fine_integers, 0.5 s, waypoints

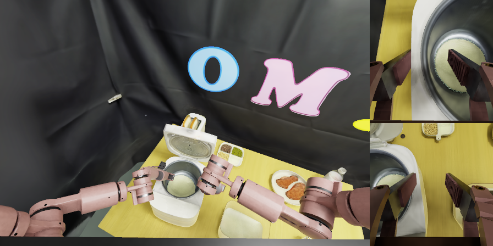R 432 -128 211, 46 -20 -86, -43 -90 -2, 48. L 511 98 145, 47 -15 -87, -34 -94 -2, 53. Base. Camera 60 -1 975, 70 0 -71, 1 -100 0
43222,-12768,21087,28711,-6574,7822,4820,51110,9766,14470,29228,-5215,7799,5310,0,0,0

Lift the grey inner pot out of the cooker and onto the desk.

43236,-12771,21083,28709,-6602,7841,4999,51341,7819,14502,29076,-5617,7789,4999,8,17,71
